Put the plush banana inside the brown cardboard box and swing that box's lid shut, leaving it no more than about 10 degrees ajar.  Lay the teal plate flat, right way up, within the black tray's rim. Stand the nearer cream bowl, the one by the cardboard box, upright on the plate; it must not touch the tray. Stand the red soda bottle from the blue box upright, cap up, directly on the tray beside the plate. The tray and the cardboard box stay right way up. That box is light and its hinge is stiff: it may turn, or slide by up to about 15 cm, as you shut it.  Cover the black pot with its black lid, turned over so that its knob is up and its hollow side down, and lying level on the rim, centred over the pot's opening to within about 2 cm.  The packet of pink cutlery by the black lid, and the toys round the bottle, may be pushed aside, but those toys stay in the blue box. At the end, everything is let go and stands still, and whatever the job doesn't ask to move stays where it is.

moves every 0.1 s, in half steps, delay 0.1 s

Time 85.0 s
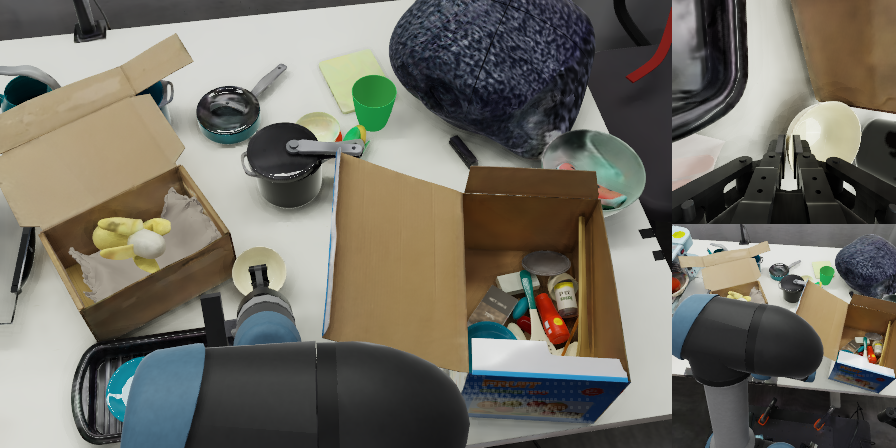C557 R471755384489577563487436576007

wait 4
R496466492
R493434484
R489404476
R487384472
R489406476
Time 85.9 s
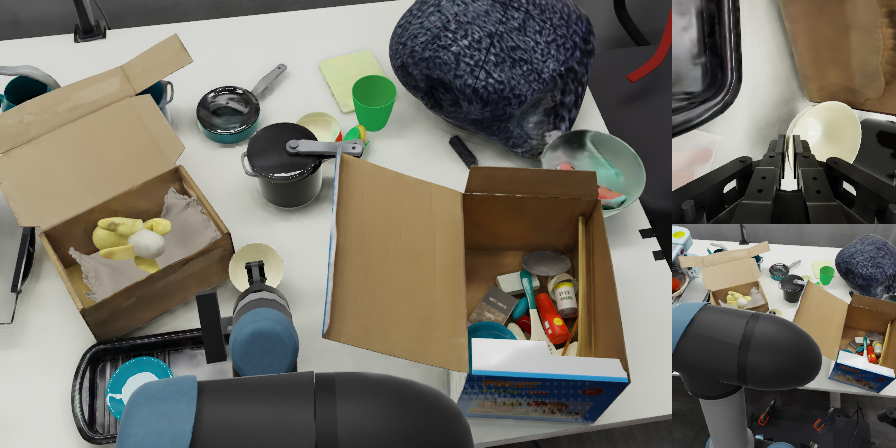C557 R470747382489577563487436576007

R494434482
R496462489
R498482496
R498492499
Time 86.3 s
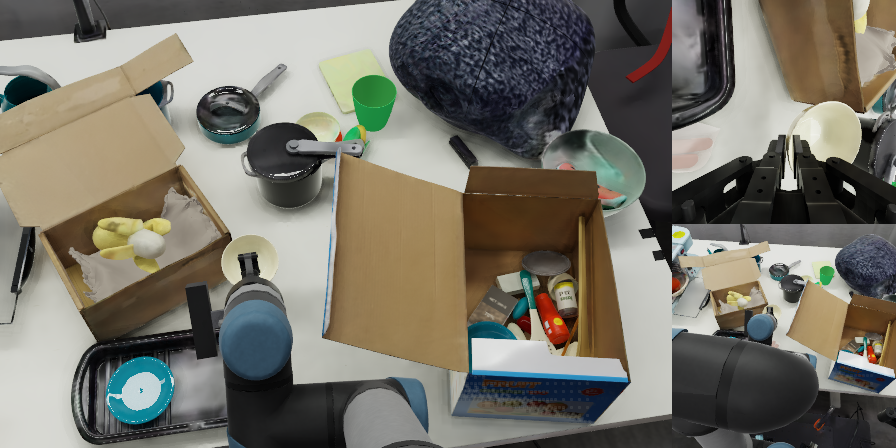C557 R469739380489577563487436576007

R500496500
hold
hold
hold
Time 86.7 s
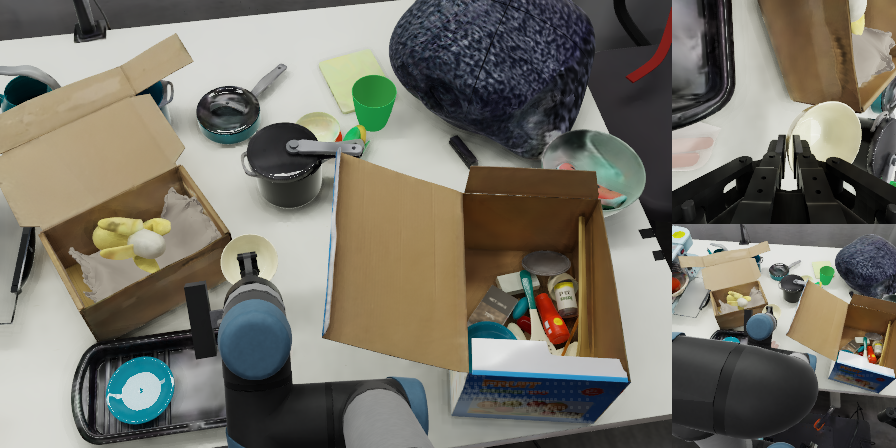C557 R469739380489577563487436576007

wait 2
R492488494498490496494
R471464472497468485494
R453440450496446473494
R448434440497440472494
R459446449498450477494
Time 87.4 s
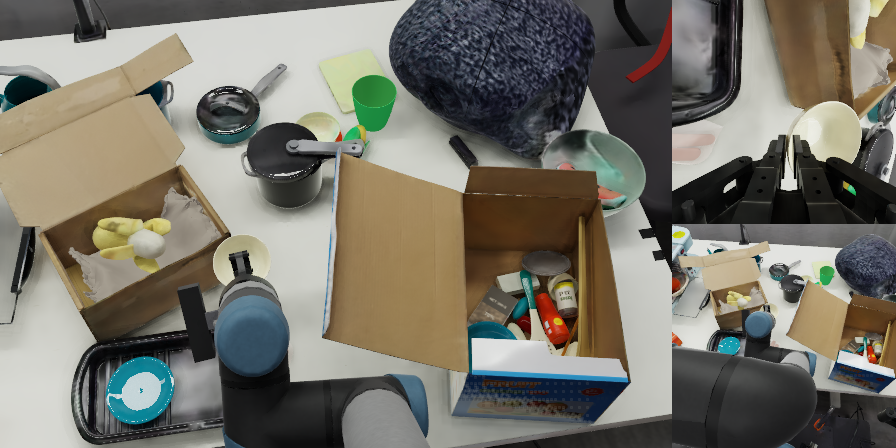C557 R466734377486579560472439574007

R472464465499466486494
R484480479499480492494
R490490490501490496494
R495496493
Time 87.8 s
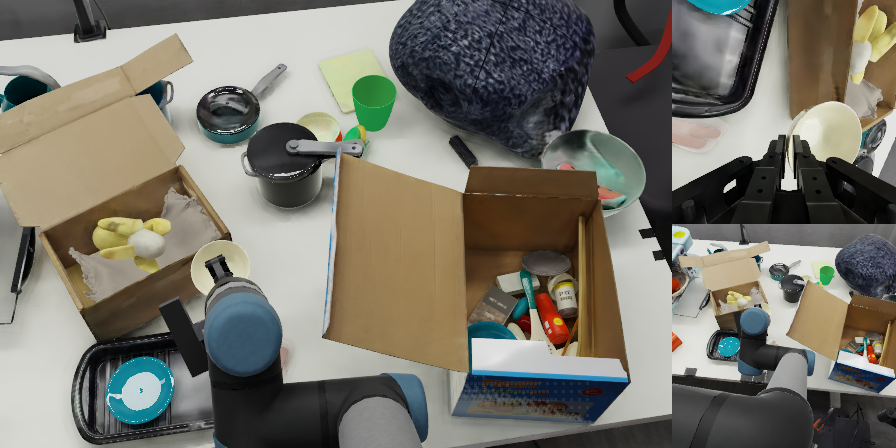C557 R463730372483580557458441569007

R497498497
hold
hold
R494506495496496499494
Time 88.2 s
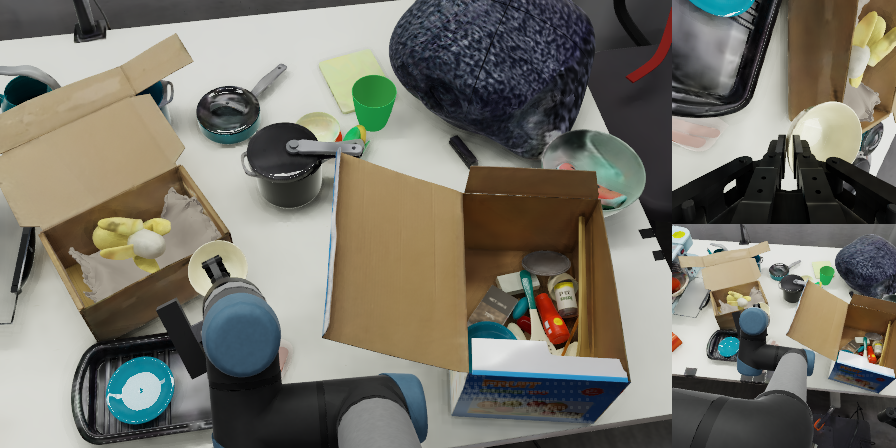C557 R462729372482580558457441568007

R478516482491482495494
R453530462482464491494
R427544441474442484494
R406552419468424482494
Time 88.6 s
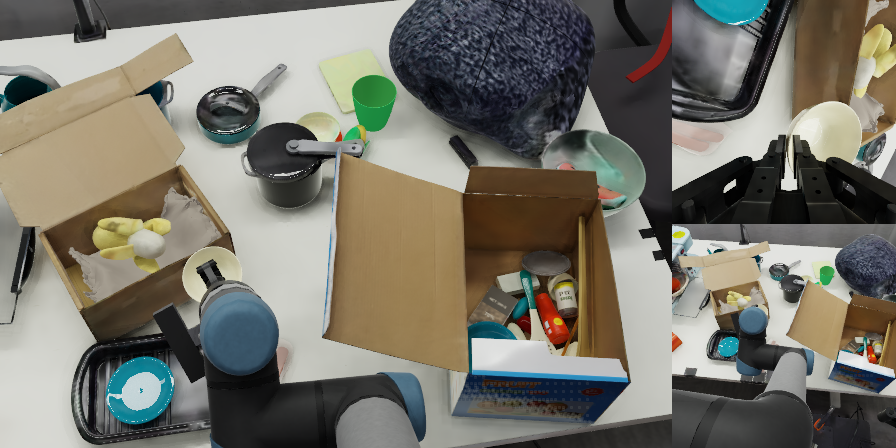C557 R459732369479583552449445567007

R394554399464410481494
R391550384464404484494
R396544380464406487494
R413532388469416493494
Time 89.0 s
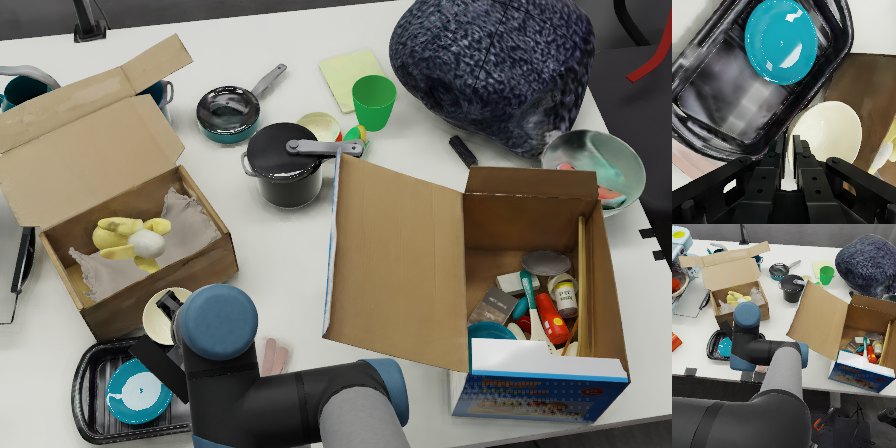C557 R446738357471591530423459550007

R434522410475436496494
R458512440483458499494
R476506466490476500494
R487502484494488501494
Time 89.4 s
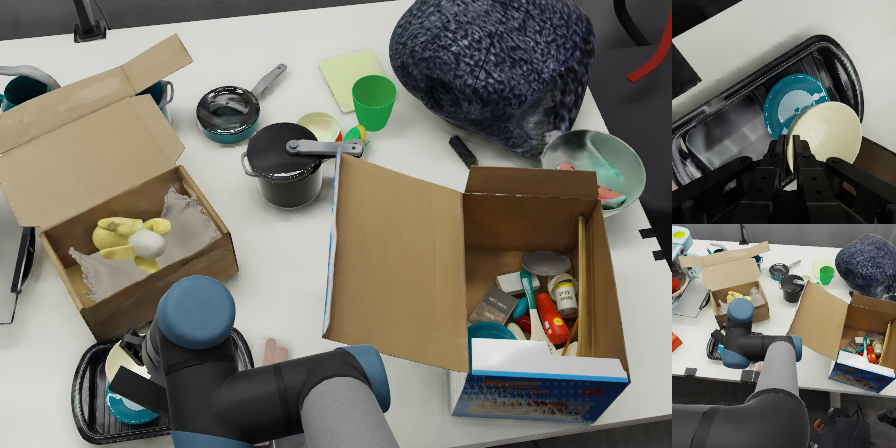C557 R438741347467594512412465532007

R494500495497494500494
hold
hold
hold
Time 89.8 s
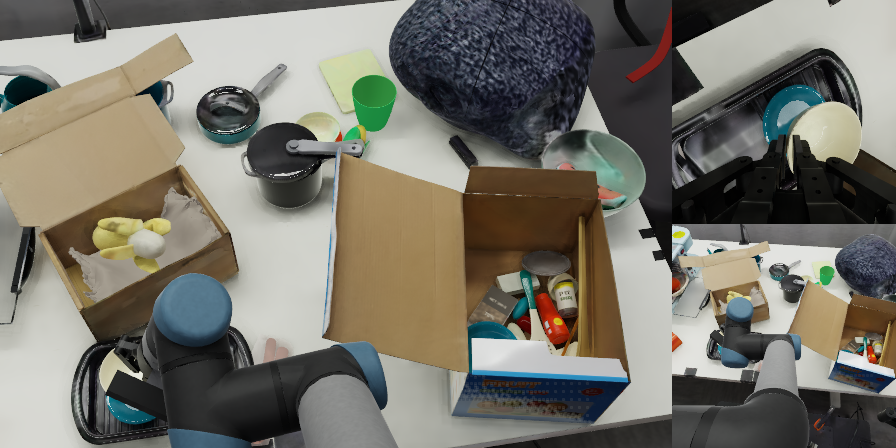C557 R438741346467594511411465530007

hold
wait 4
R500522500
R496560502
R494580501
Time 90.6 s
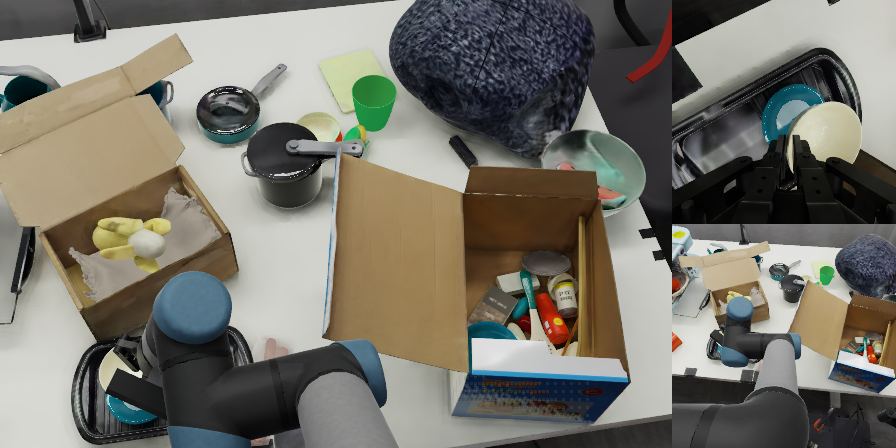C557 R437742346466594510411465530006

R496572499
R498552496
R499532494
R501516496
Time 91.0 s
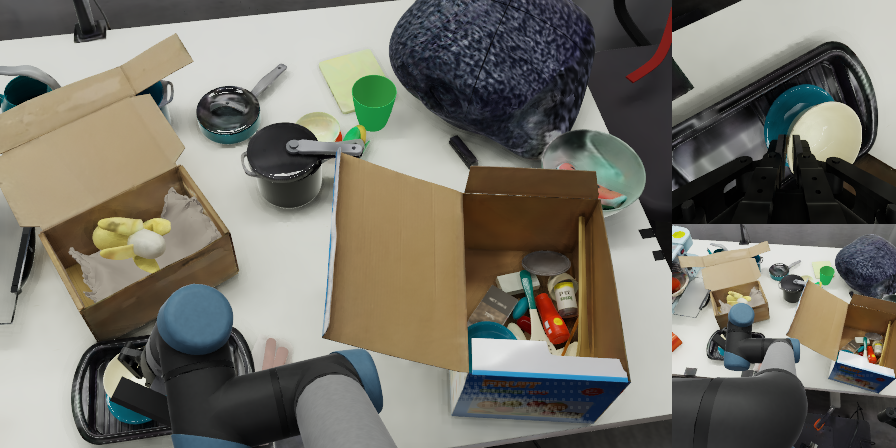C557 R437750347466594511411465530006

R501510496
R501506496
R501504496
R501502496
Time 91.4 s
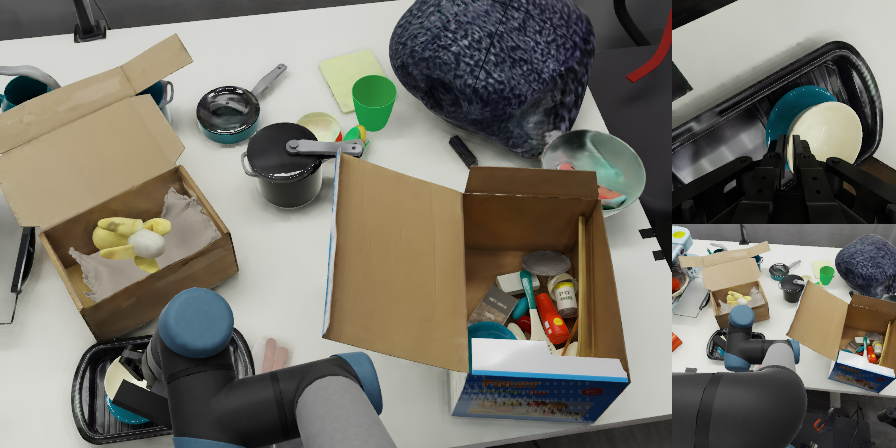C557 R437751347466594511411465530006

hold
hold
hold
hold
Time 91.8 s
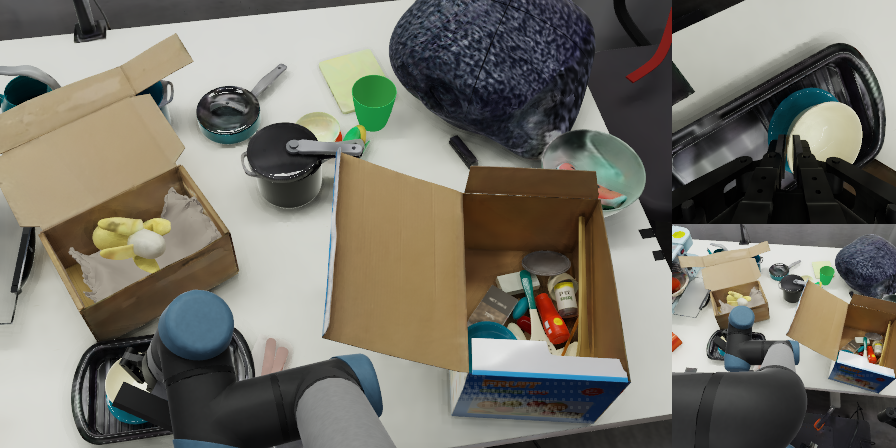C557 R437751346467594510411465530006

R499498502500500500516
R499498502500500500516
R499498502500500500516
R500498503502500501516
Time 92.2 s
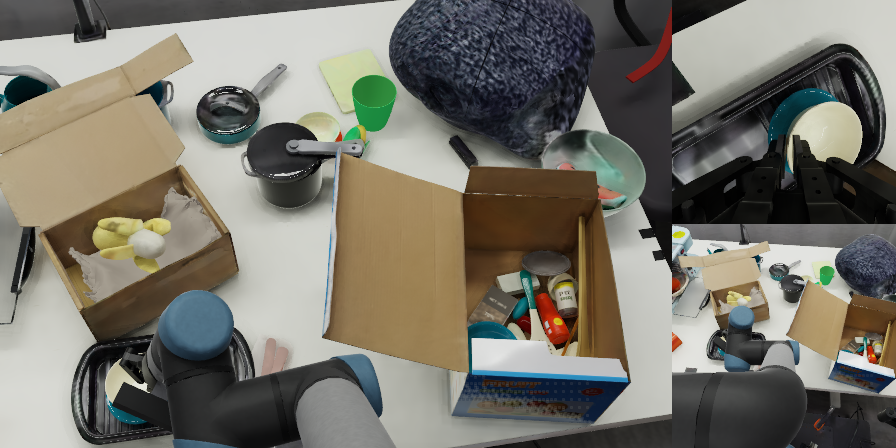C557 R437752346467594510411465530009

R500498503503500500513
R500498503
hold
hold
